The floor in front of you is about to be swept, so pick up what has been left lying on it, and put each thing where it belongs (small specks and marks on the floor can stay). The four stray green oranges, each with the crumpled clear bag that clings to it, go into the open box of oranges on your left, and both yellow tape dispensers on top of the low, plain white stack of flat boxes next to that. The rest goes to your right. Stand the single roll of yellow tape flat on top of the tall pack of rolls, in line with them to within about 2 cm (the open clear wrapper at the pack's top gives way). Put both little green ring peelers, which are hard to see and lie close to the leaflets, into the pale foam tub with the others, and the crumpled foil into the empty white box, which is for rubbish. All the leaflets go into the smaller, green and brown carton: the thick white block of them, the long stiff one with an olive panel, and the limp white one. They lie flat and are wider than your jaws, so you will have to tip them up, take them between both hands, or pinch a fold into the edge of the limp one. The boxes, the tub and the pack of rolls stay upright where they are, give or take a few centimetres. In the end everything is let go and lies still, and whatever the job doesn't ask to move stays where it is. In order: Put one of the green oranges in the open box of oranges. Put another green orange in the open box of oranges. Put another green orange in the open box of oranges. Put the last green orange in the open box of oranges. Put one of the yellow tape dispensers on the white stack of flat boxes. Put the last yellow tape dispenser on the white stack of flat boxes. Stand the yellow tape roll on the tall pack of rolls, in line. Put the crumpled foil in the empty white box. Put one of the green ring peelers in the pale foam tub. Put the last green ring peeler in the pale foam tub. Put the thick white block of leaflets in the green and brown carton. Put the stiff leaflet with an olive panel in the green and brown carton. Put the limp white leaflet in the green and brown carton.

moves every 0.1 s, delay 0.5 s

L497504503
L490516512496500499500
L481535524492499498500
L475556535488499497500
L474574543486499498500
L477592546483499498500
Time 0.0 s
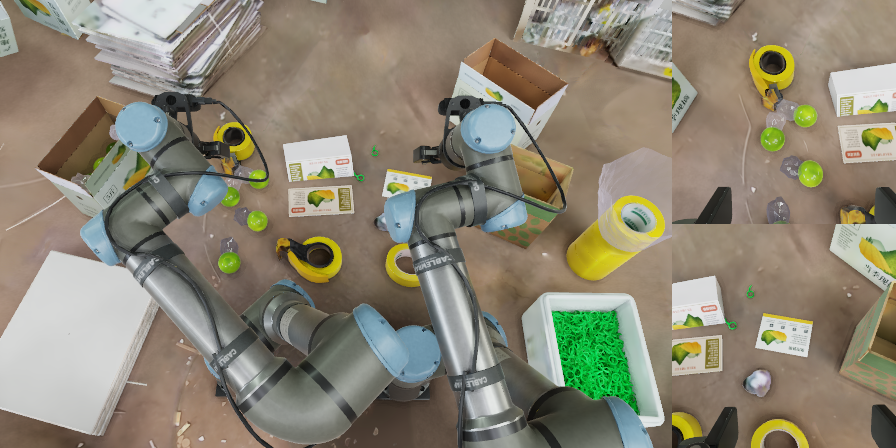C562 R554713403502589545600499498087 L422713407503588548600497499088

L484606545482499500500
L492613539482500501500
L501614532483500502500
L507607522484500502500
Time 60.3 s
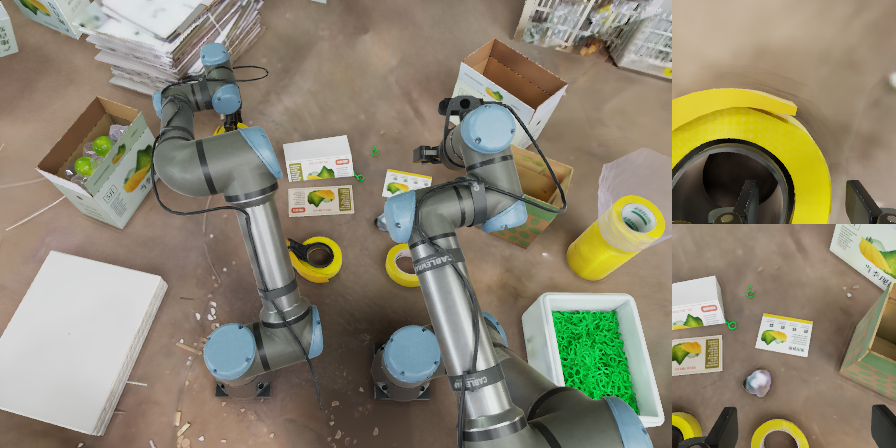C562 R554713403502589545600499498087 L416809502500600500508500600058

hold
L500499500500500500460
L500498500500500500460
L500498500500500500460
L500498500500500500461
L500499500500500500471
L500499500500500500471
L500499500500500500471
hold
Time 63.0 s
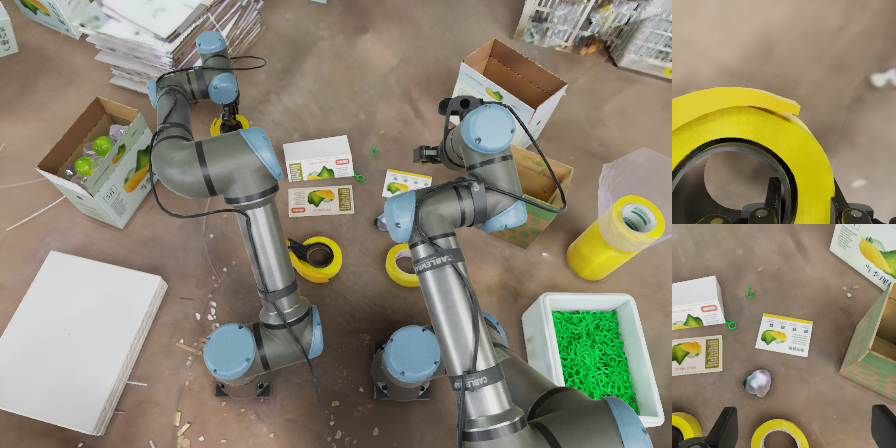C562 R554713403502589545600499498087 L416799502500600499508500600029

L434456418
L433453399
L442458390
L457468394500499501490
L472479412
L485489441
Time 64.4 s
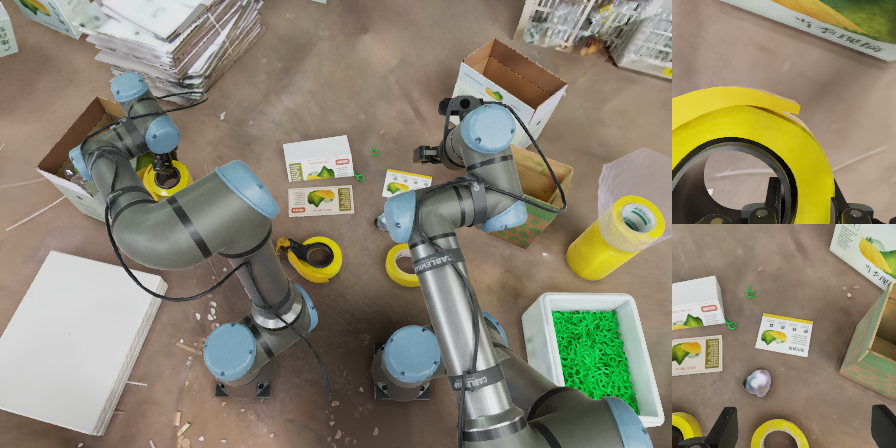C562 R554713403502589545600499498087 L383775441500600500507500600029

L441504428
L435506406
L438508391501499500490
L448510381
L462513380500498500490
L477514384
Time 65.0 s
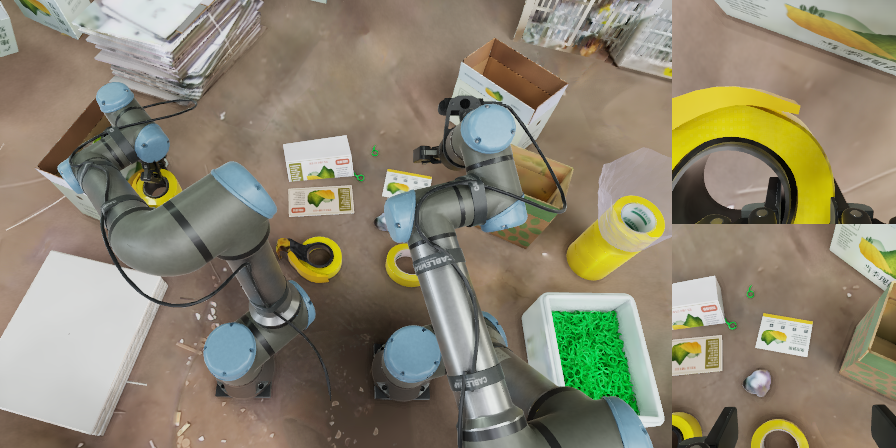C562 R554713403502589545600499498087 L370776427500600500506500600029

L489515396
L499514414500499500490
L504512436
L504508461
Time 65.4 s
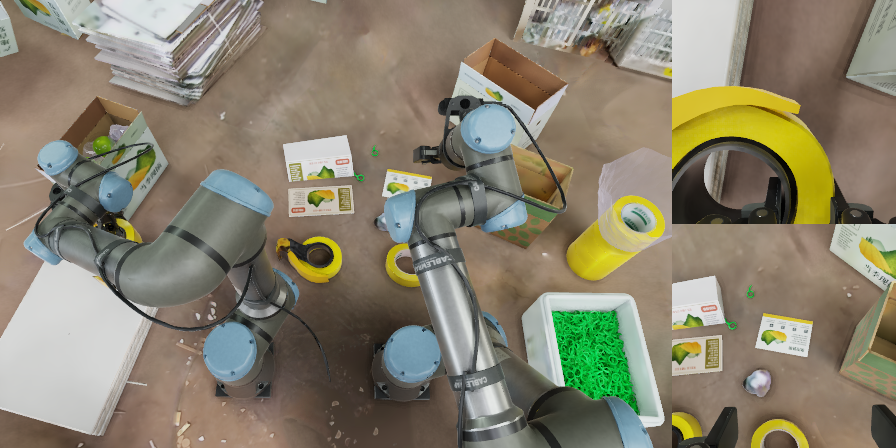C562 R554713403502589545600499498087 L350780386500600500505500600029

L502504483
L500501496
hold
hold
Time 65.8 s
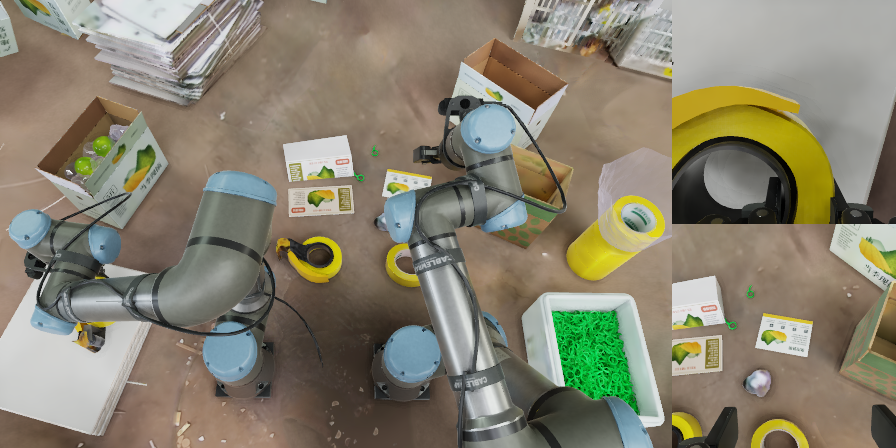C562 R554713403502589545600499498087 L347785353500600500503500600029

hold
L500503499
L500505499
L500507500
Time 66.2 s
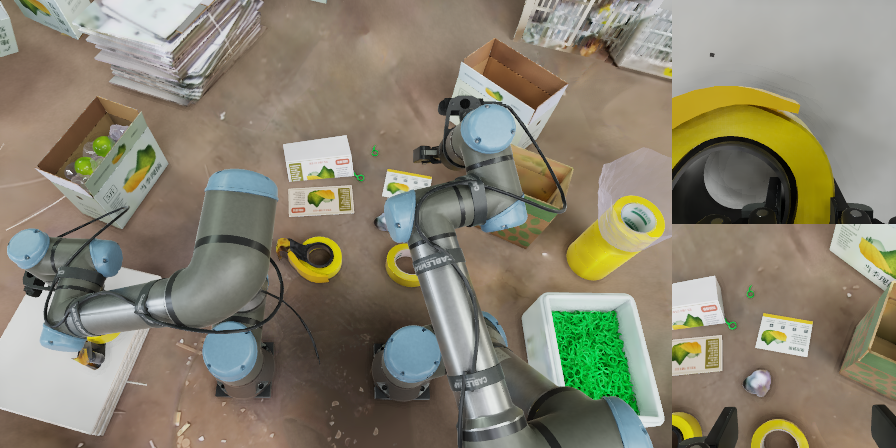C562 R554713403502589545600499498087 L348786349500600500503500600029

L500508500
L500508500
L501508500
L500508500
L501508500
L500506500500500500525
L501503500500500500525
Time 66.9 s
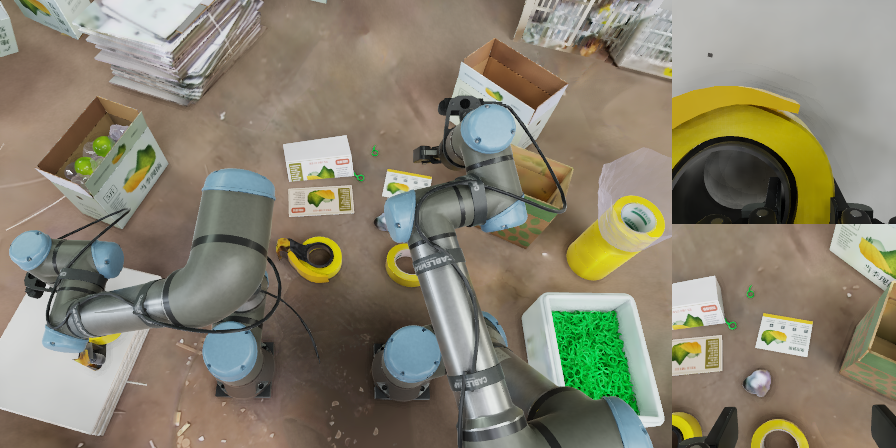C562 R554713403502589545600499498087 L348788349500600500503500600029

L500501500500500500525
L501501500500500499516
hold
hold
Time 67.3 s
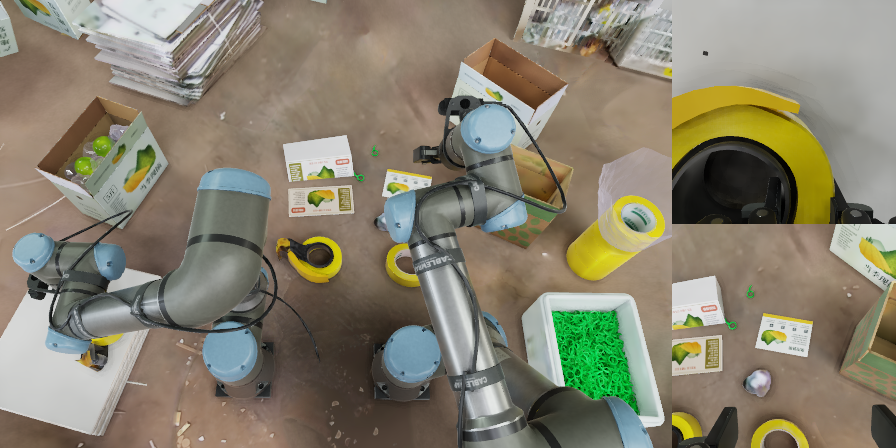C562 R554713403502589545600499498087 L348790349500600500503500600029

L500496500
L500491500
L500486500
L499485500
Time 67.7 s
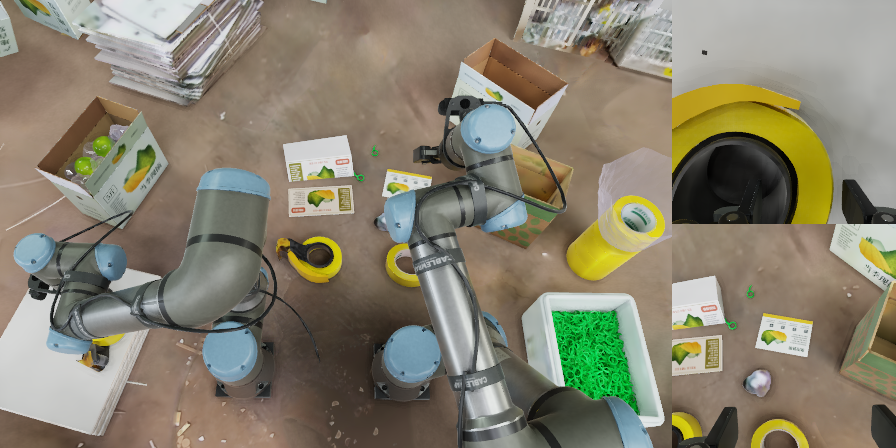C562 R554713403502589545600499498087 L348791349500600500503500600054

L499485500
L500486500
L500485500
L500485500
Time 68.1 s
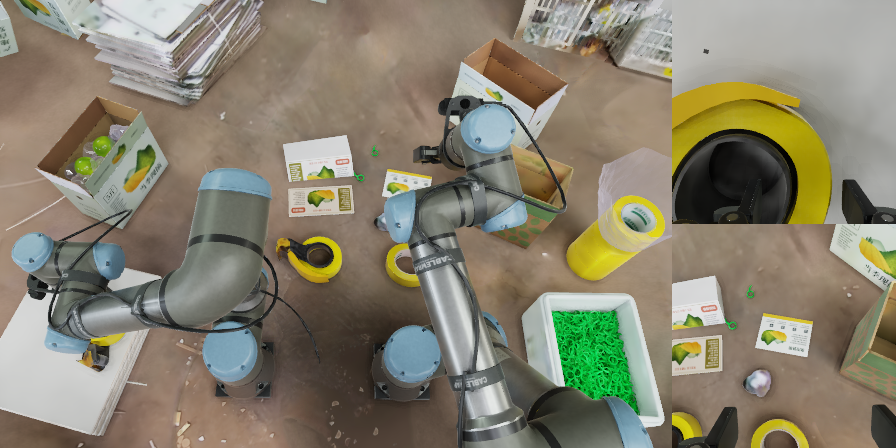C562 R554713403502589545600499498087 L348788349500600500503500600054

L499486500
L500488500
L500492500
L500496500
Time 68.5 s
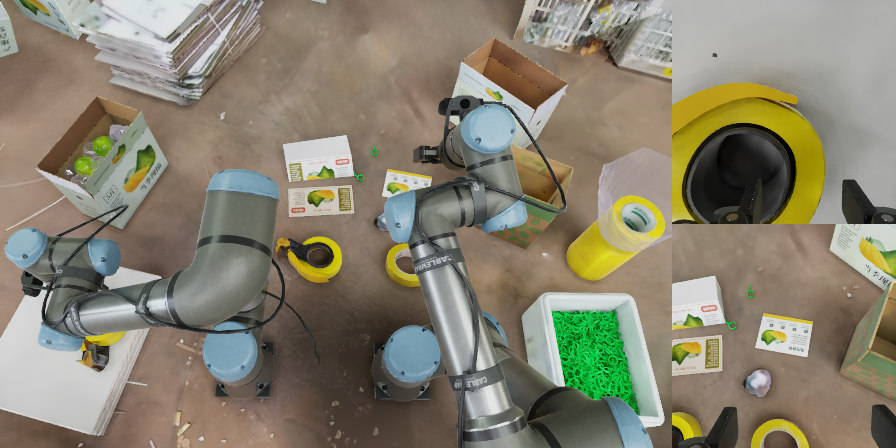C562 R554713403502589545600499498087 L348783349500600500503500600054

hold
hold
L503499504500501500500
L511499514500505500500
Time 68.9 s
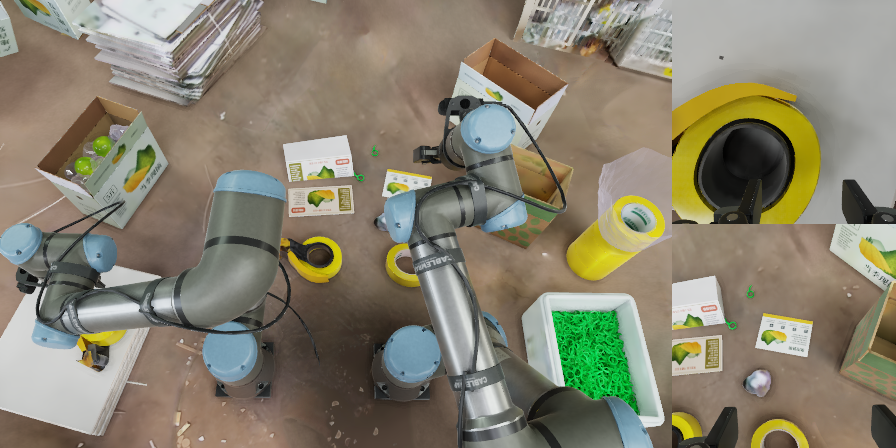C562 R554713403502589545600499498087 L348779349500600500503500600054

L525499529500511500500
L541500542500517500500
L556500550500522500500
L570500553500527500500
L582501551500530500500
L592502545500533500500
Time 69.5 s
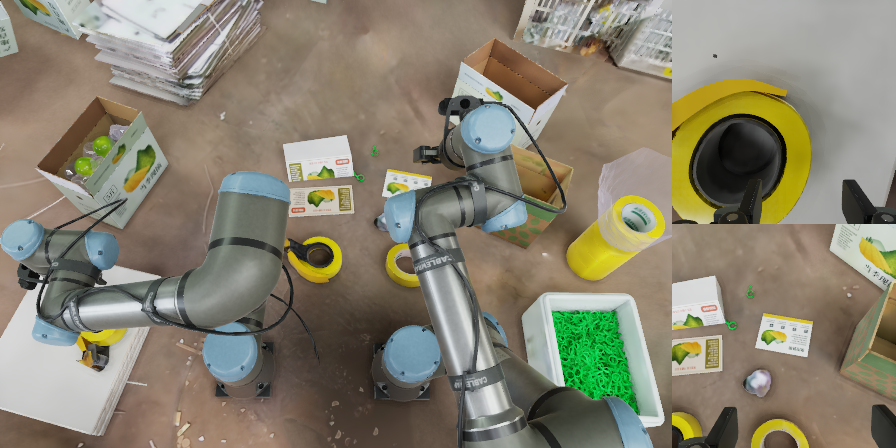C562 R554713403502589545600499498087 L351778353500600500509500600054

L598504536500534500500
L601505525500535500500
L600507513500535500500
L595508502500534500500
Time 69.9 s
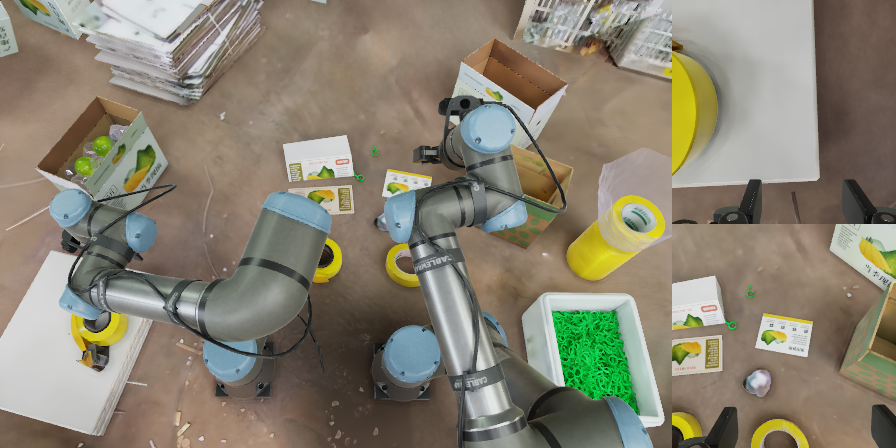C562 R554713403502589545600499498087 L375778371500600500540500592054

L588509492499532500500
L578508485499529500500
L565508481499526500500
L552508480500522499500
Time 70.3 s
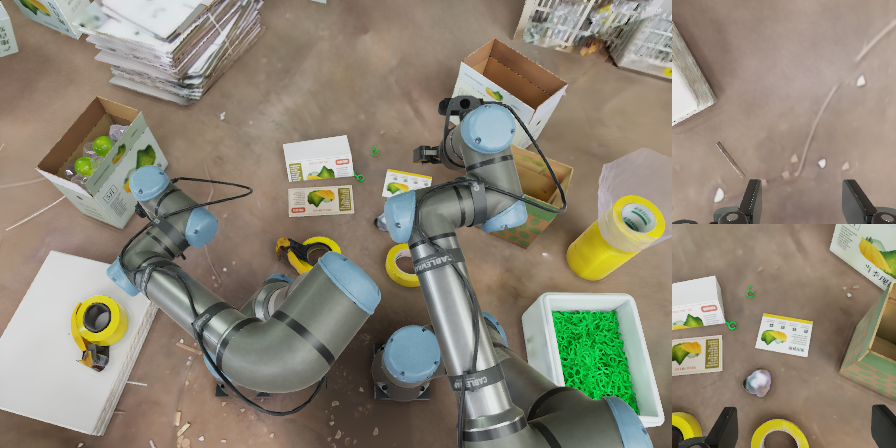C562 R554713403502589545600499498087 L411780382500600500575500566054

L538507483500516499500
L523504488500509500500
L510502494500504500500
L503501498
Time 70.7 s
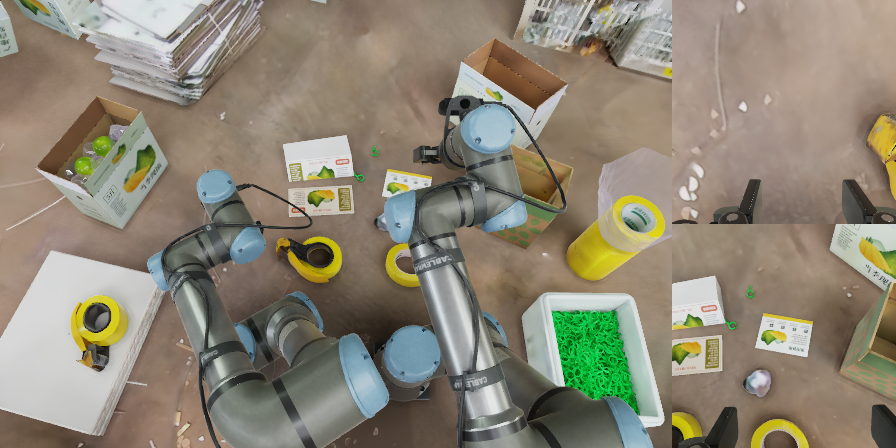C562 R554713403502589545600499498087 L440782377500600500594500534054

hold
hold
hold
hold
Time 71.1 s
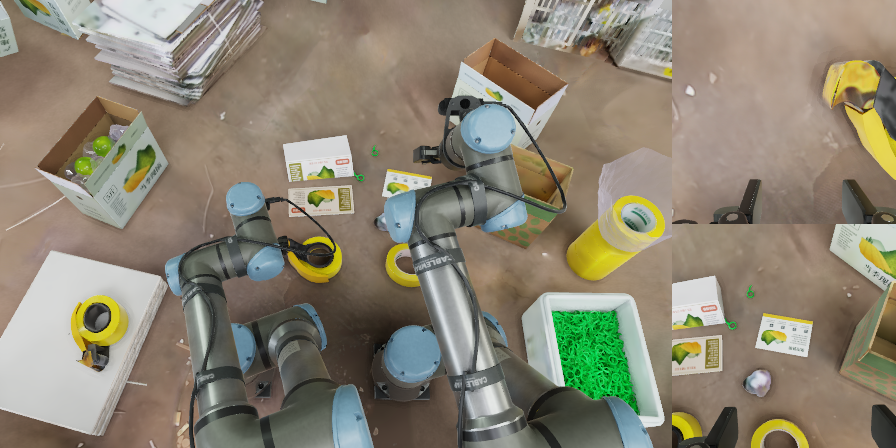C562 R554713403502589545600499498087 L450784373500600500598500520054

L504501502500502500500
L513502508500506500500
L527503516500511500500
L543505523500515500500
L558509525500519500500
L569514522500521500500
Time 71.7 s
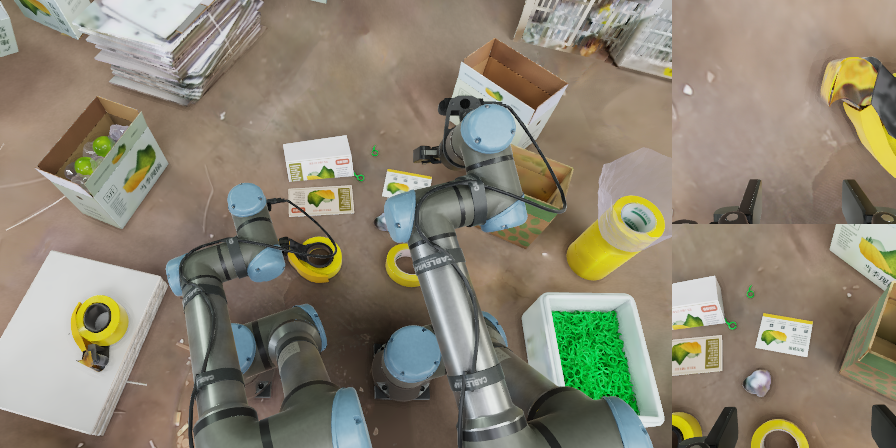C562 R554713403502589545600499498087 L450784373500600500598500519054

L574518515500521500500
L571519507500518500500
L560517501500515500500
L540512499500509500500
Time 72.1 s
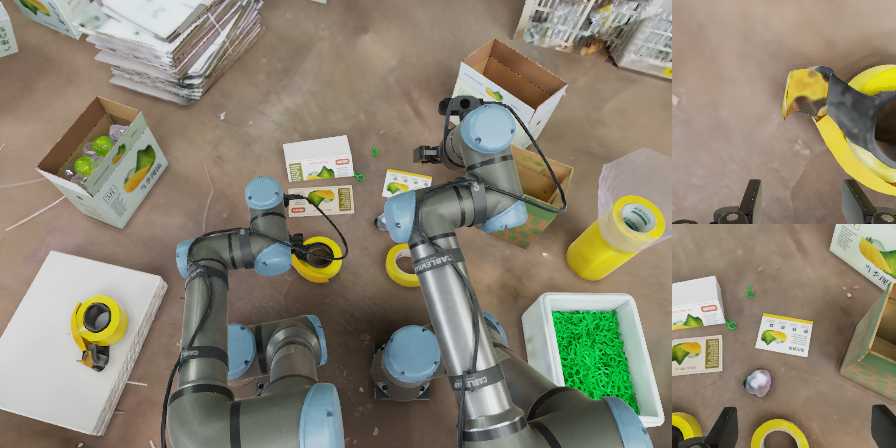C562 R554713403502589545600499498087 L464786379500600500600500502054

L519506499500504500500
L505501500
hold
hold
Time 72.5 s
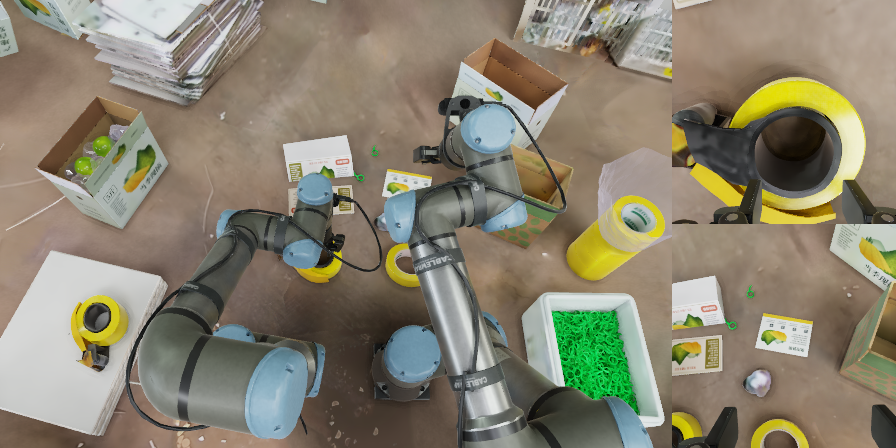C562 R554713403502589545600499498087 L489793383500600500598500478054

hold
L496501499
L492504497
L490508496
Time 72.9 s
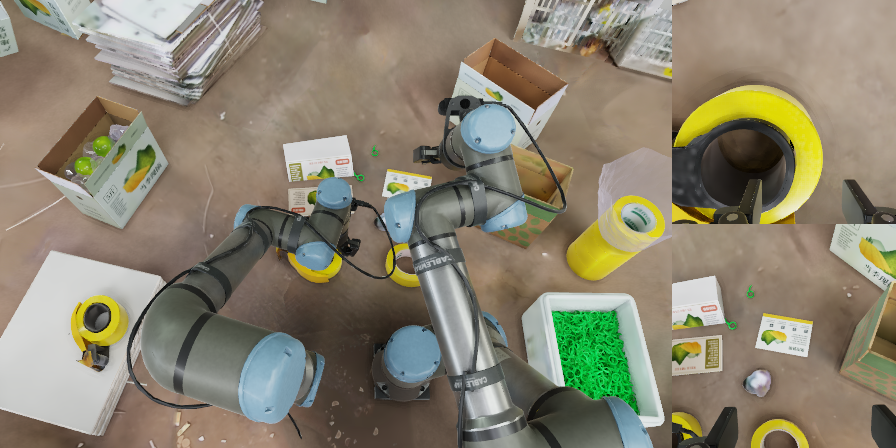C562 R554713403502589545600499498087 L493794382500600500597500475054

L491511496
L495513498
L497515499
L499515500
L499516499
L499515499
L499516499
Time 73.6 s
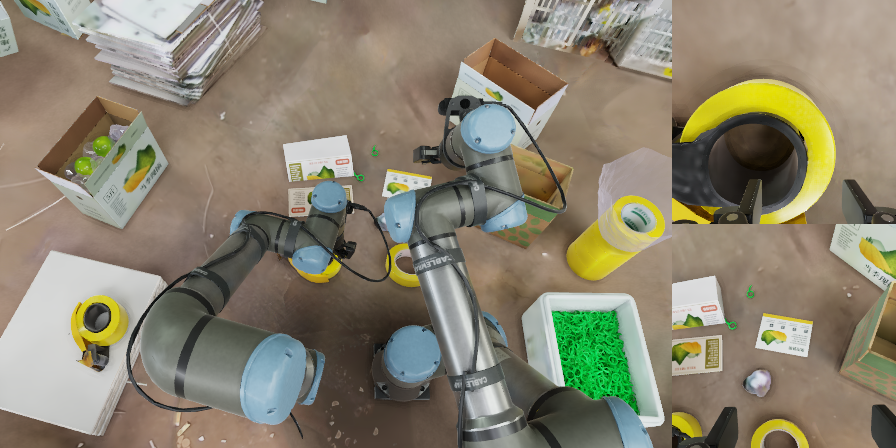C562 R554713403502589545600499498087 L490797381500600500597500475054

L499514499
L500500500
L500500500
hold
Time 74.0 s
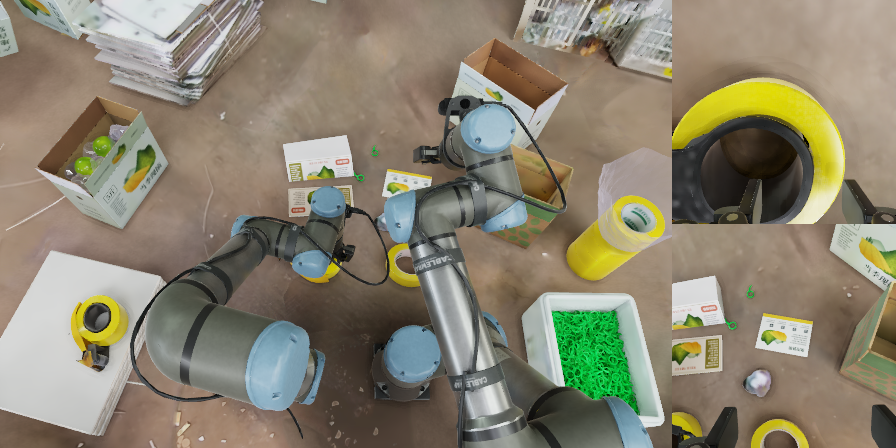C562 R554713403502589545600499498087 L490803381500600500597500475054

L500497500
hold
hold
hold
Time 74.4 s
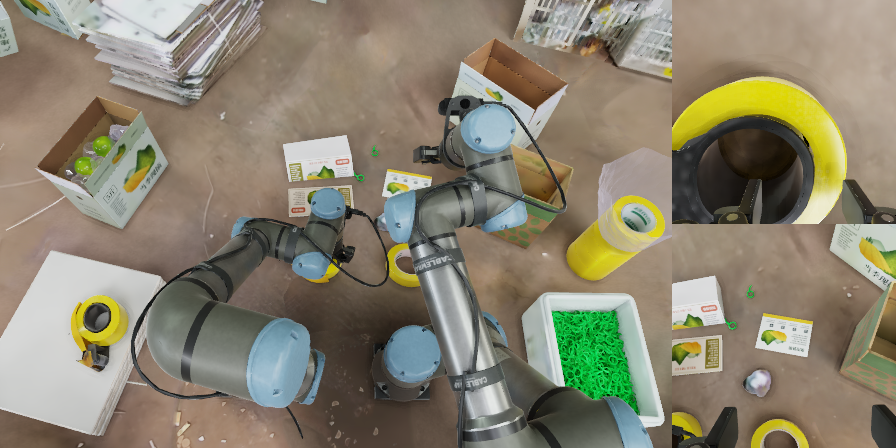C562 R554713403502589545600499498087 L490803381500600500597500475054

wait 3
L504501501
L508503503
L511506504
L509509504
L506511502
L502511501
L500511499
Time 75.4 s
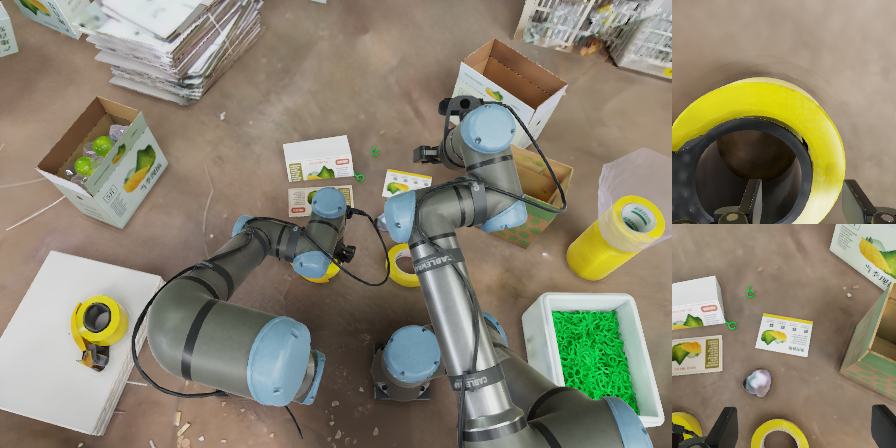C562 R554713403502589545600499498087 L492803381500600500597500475054

L499511498
L500508499
L500504499
hold
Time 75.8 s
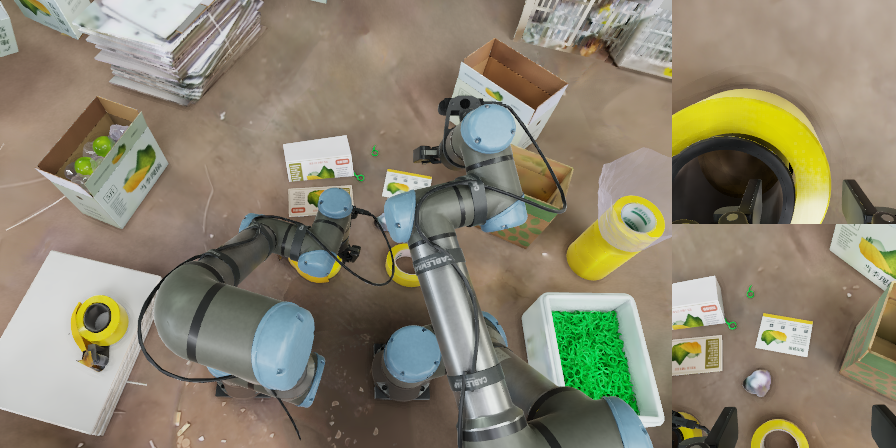C562 R554713403502589545600499498087 L494806383500600500597500475054

hold
hold
hold
hold
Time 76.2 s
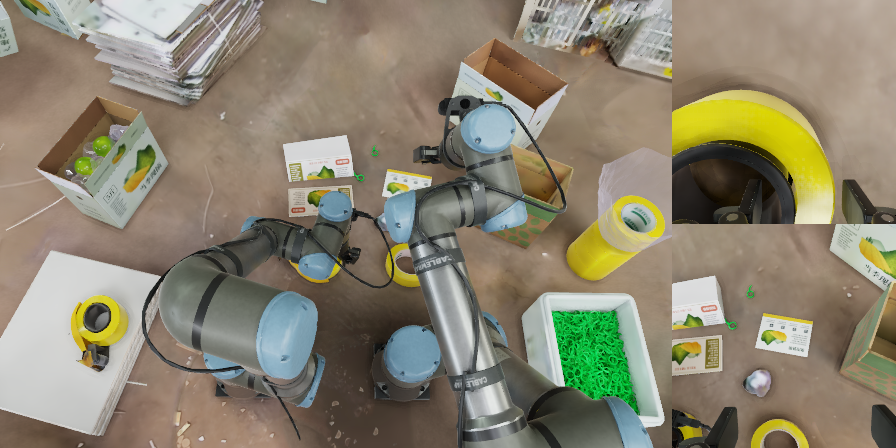C562 R554713403502589545600499498087 L494809383500600500597500475054

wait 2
L500499500500501500460
L500498500500501500460
L500498500500501500460
L500499501500500500465
L500499501501500500466
L500499501501500500466
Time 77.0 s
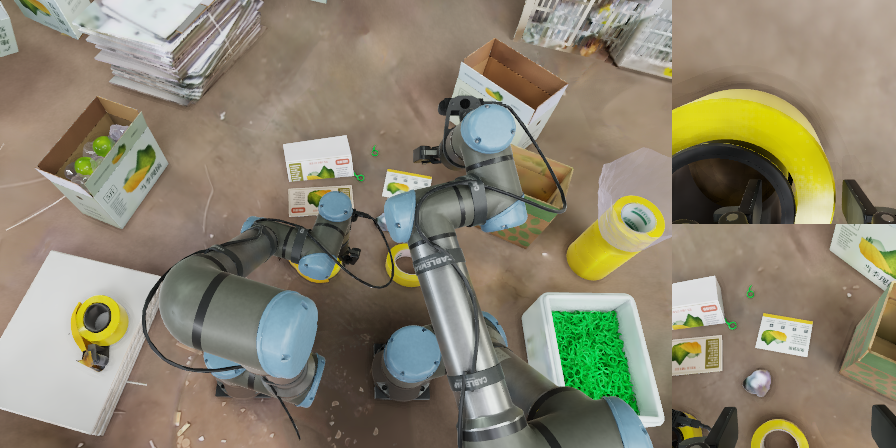C562 R554713403502589545600499498087 L494809382500600500597500475052

L500499501501500500466
hold
L500495500
L500491500
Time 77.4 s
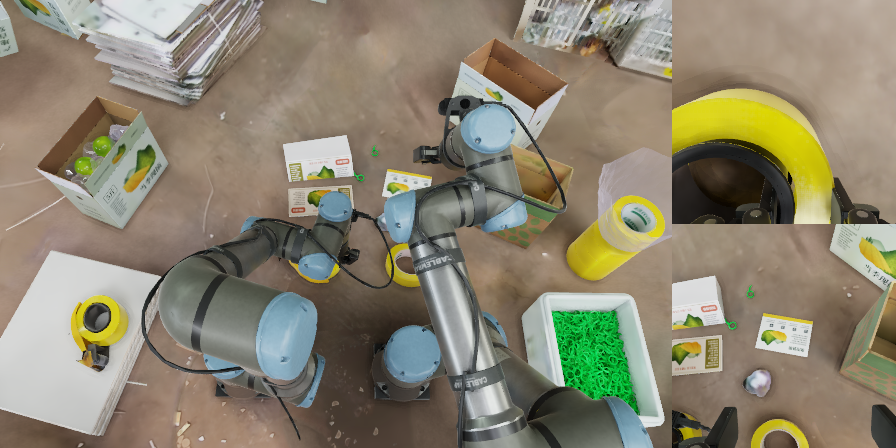C562 R554713403502589545600499498087 L494809382500600500597500474034

L500486501
L500486501
L500485501
L500485501
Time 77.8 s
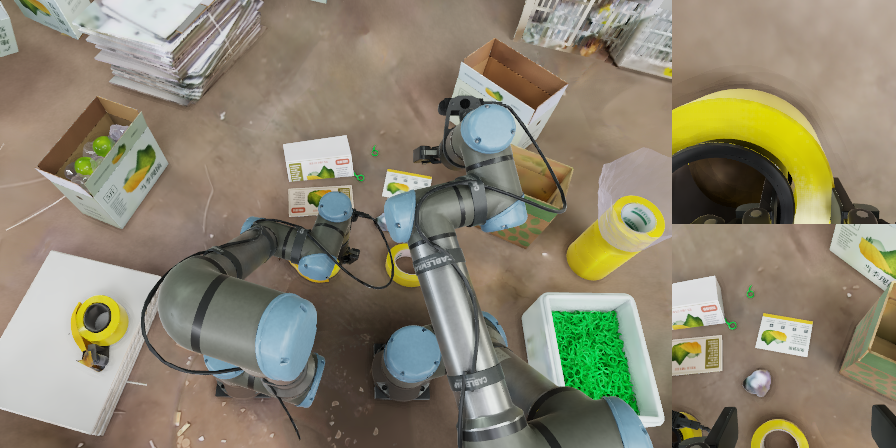C562 R554713403502589545600499498087 L494808382500600500597500474034

L500486501
L500487501
L500492500
L500496501
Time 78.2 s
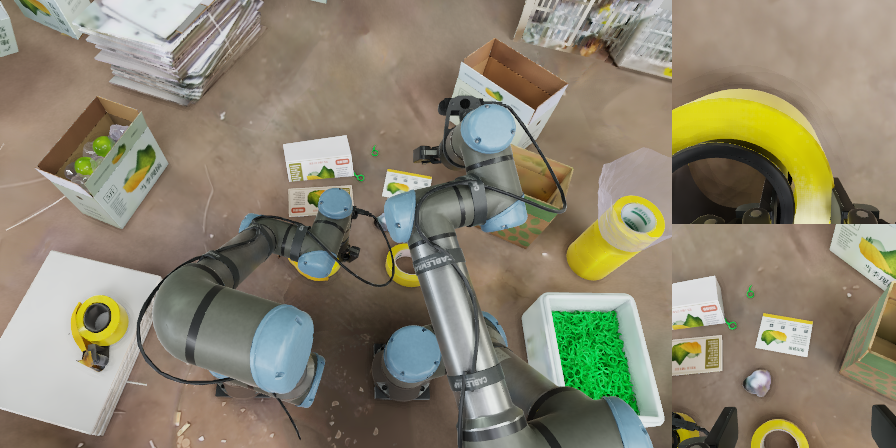C562 R554713403502589545600499498087 L494803382500600500597500474034

hold
hold
L498499504500499500490
L491495513500496500490
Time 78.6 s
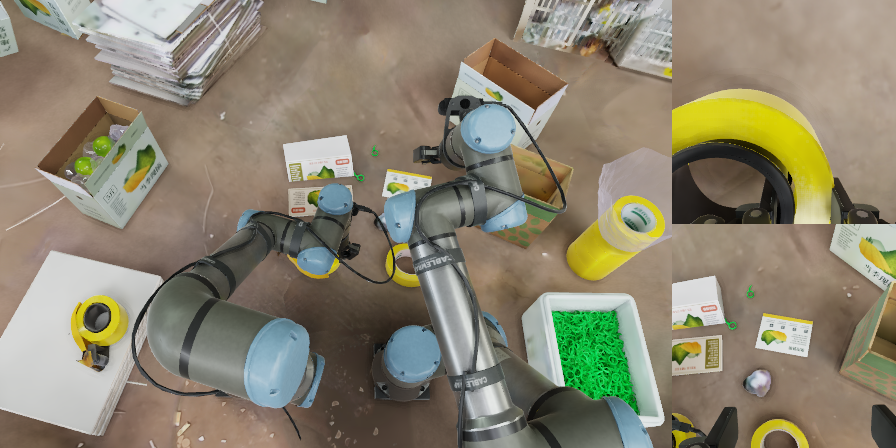C562 R554713403502589545600499498087 L494799382500600500597500474034

L481489527500491500490
L468482541500487500490
L456476551500483500490
L441471557500479500490
L426466559500476500490
L411462558500474500490
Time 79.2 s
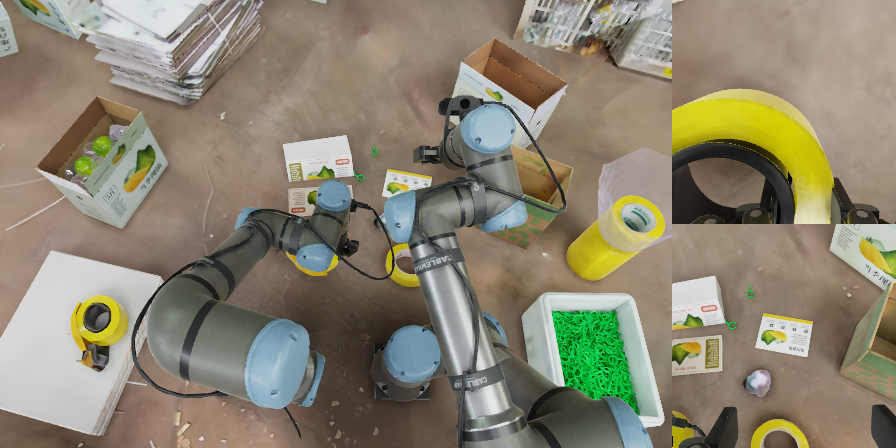C562 R554713403502589545600499498087 L491797386500600501598500478034

L398458552500472500490
L387455543500471500490
L379453529500470500490
L374452515500470500490
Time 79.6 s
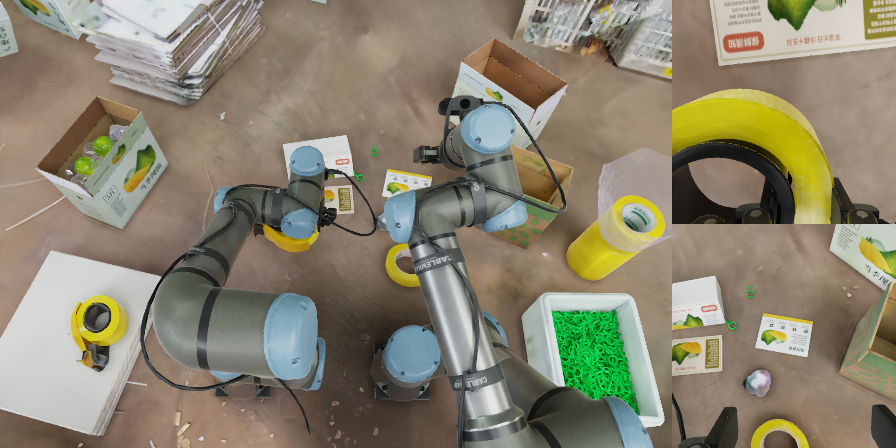C562 R554713403502589545600499498087 L472787406500600501600500503034

L373452500500470499490
L377453487500471499490
L385455475500472500490
L395458466500474500490
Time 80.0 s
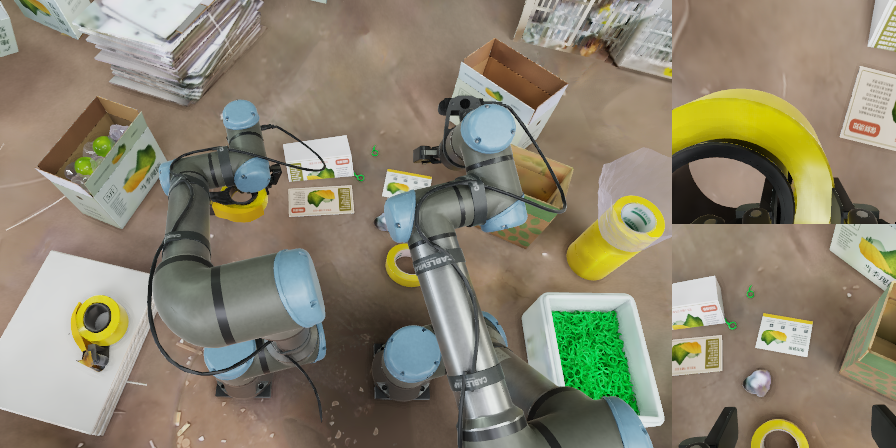C562 R554713403502589545600499498087 L433771423500600500593500538034

L408462460500477500490
L422467459500480500490
L440473462500484500490
L456480470500488500490
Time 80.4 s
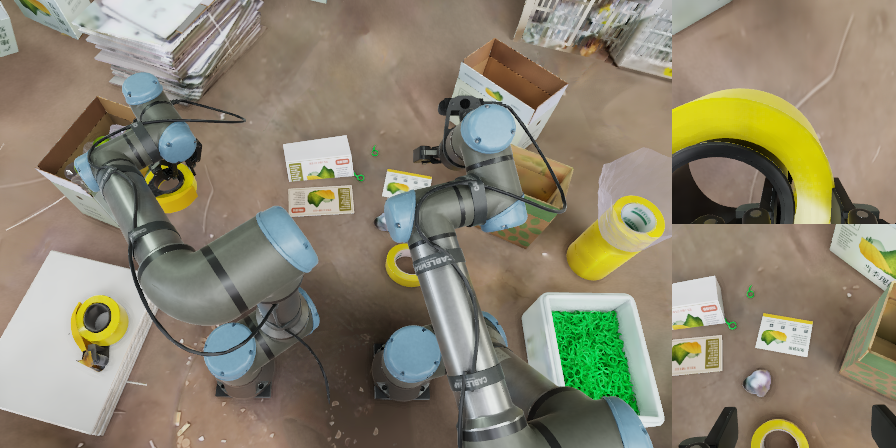C562 R554713403502589545600499498087 L388754421500600500573500569034

L474487480500492500490
L489495492500497500490
L497499498
hold
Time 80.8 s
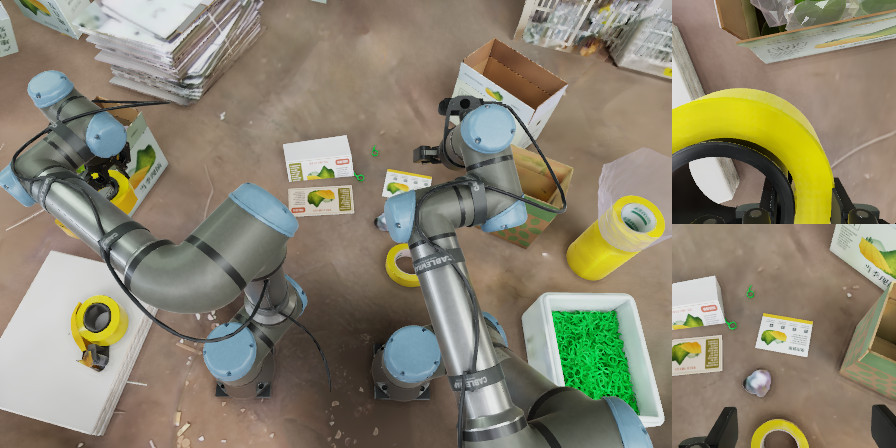C562 R554713403502589545600499498087 L358741407500600500552500585034

hold
hold
L487510494500497500490
L455538475500489500490
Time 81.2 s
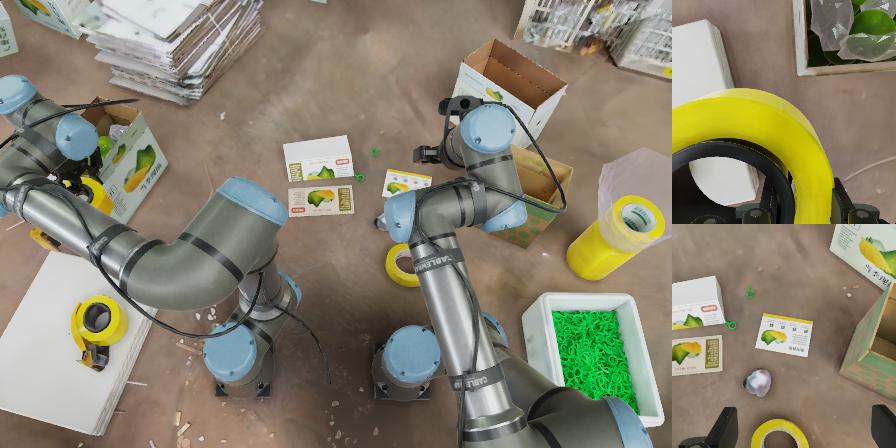C562 R554713403502589545600499498087 L352738402500600500547500589034

L419574446500480500490
L402601415500473499490
L436570437500482499490
L449569430500482499490
L460564430500483500490
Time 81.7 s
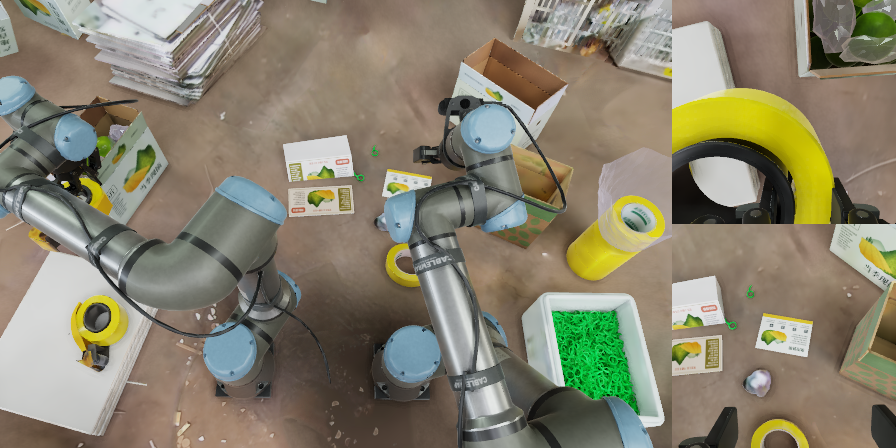C562 R554713403502589545600499498087 L346742400499600500543500590035

L462567424500482500490
L486531464500492500490
L498508492
hold
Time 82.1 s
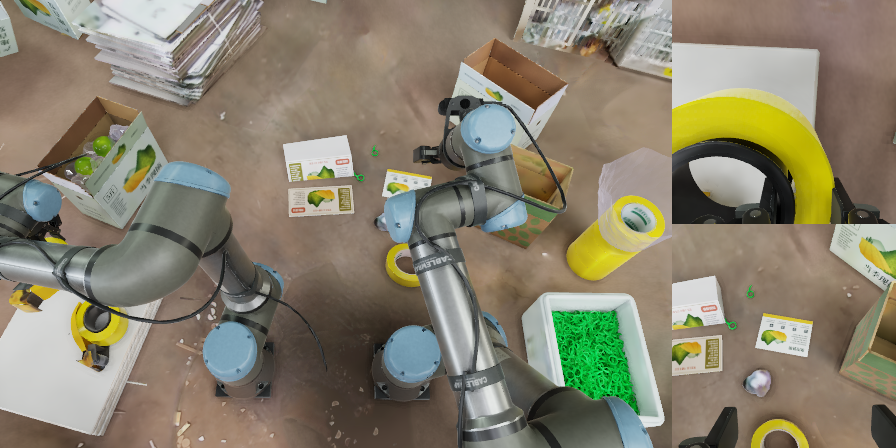C562 R554713403502589545600499498087 L320769377500600500519500598035

hold
hold
L501503501
L500506500
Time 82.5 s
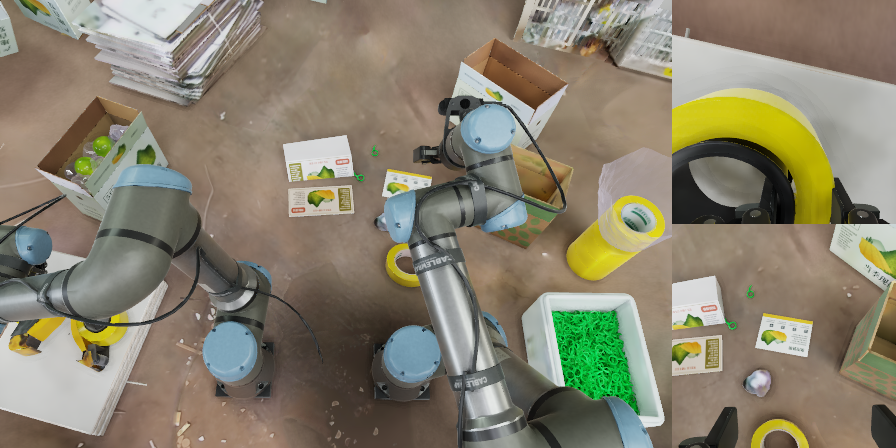C562 R554713403502589545600499498087 L310786358500600500503500600035

L500508500
L500507500
L500507500
L500507500
L500508500
L501507500
L500505500500500500520
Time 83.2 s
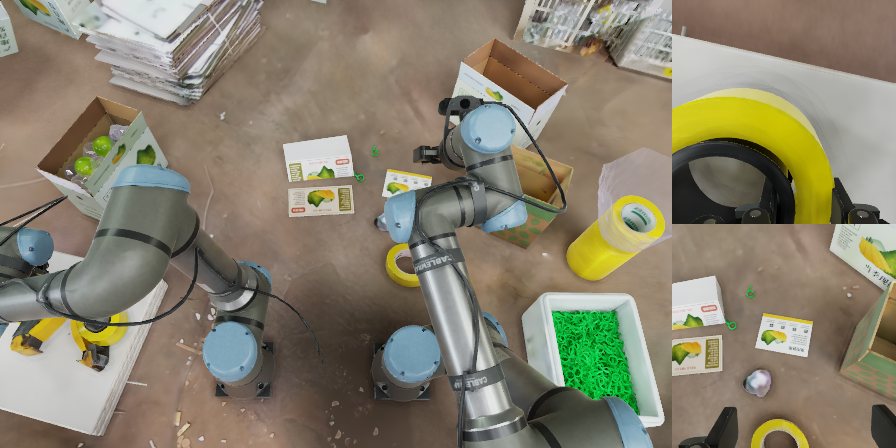C562 R554713403502589545600499498087 L310788358500600500504500600035

L500502500500500500520
L500501500500500500520
L500500500500500500512
hold
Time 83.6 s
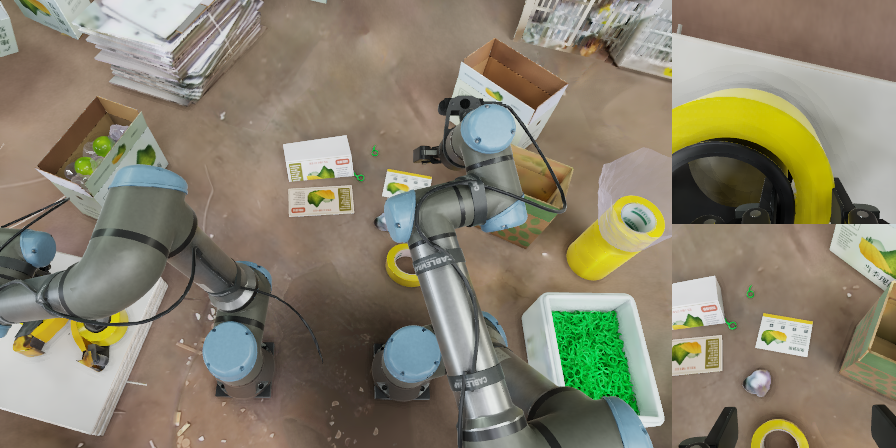C562 R554713403502589545600499498087 L310790358500600500504500600035

hold
hold
hold
hold
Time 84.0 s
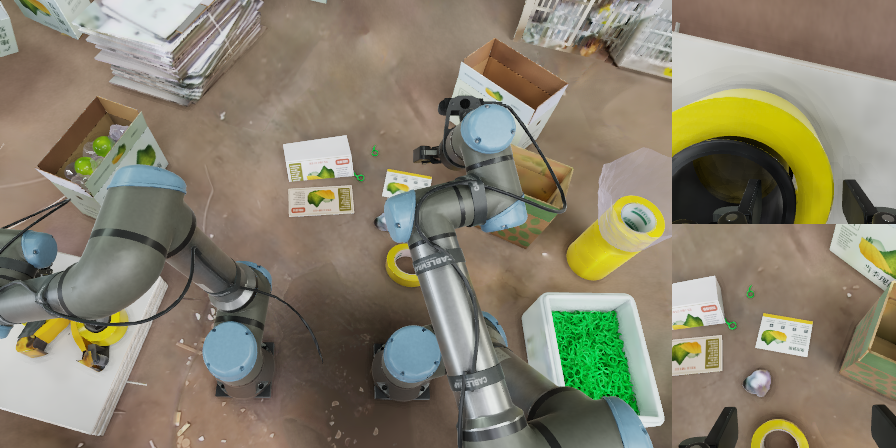C562 R554713403502589545600499498087 L310791358500600500504500600055

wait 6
L500495500
L500491500
L500486500
L499484500
L499484500
L499484500
L499485500
L499484500
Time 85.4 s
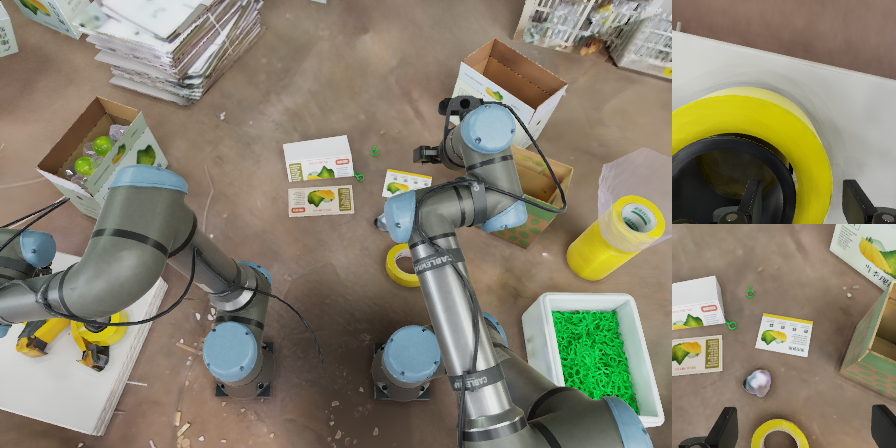C562 R554713403502589545600499498087 L310789358500600500504500600054

L499485500
L499486500
L499491500
L499495500
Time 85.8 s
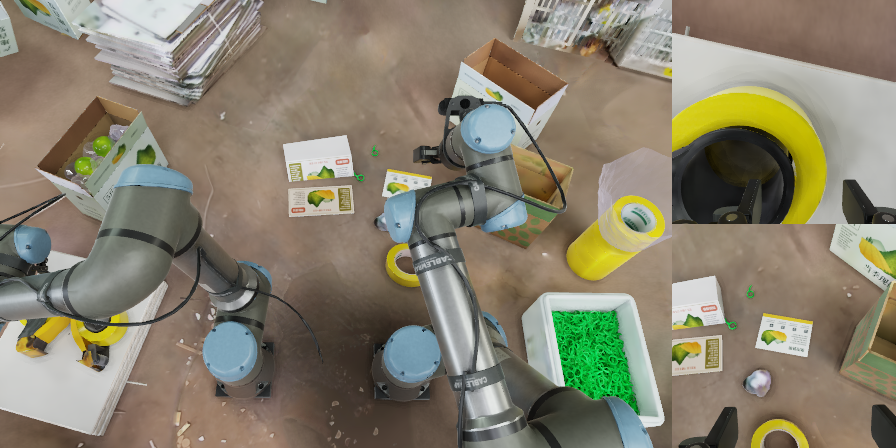C562 R554713403502589545600499498087 L310784358500600500504500600054

L500498500
L500498500
hold
hold
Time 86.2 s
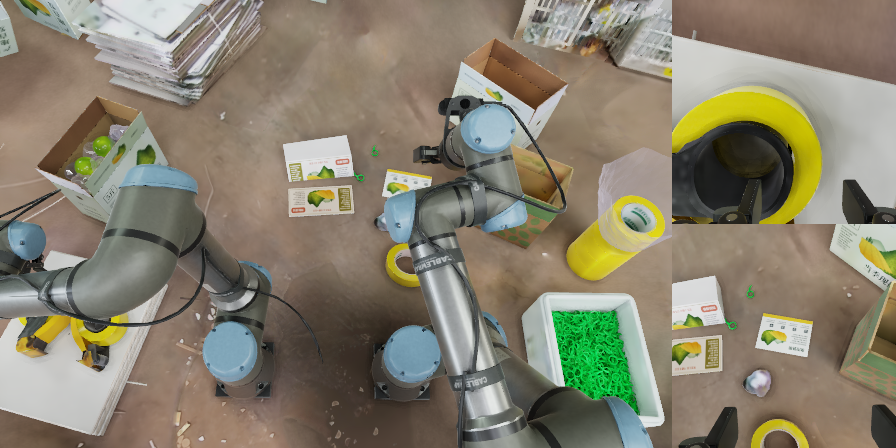C562 R554713403502589545600499498087 L310779358500600500504500600054

hold
R500513502498500500500
R500546506493501500500
R502593506486502500500
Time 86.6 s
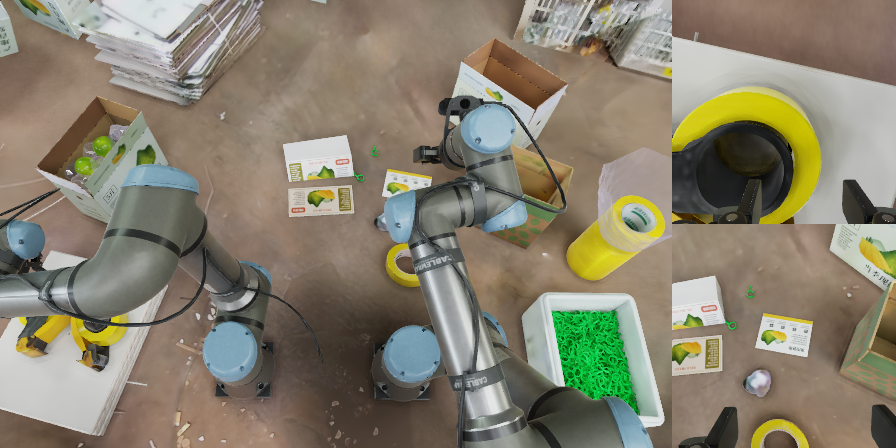C562 R554713403502589545600499498087 L310779358500600500504500600054

R506633496480503500500
R511655478477504501500
R509602479485503501500
R510597465485503501500
R510593454485503502500
